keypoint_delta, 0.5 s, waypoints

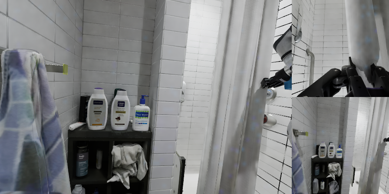R 718 -32 868, -8 53 84, -100 -1 -9, 24. Camera 269, 1 9 100, 100 -8 0

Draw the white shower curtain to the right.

R621500525506499501497501500
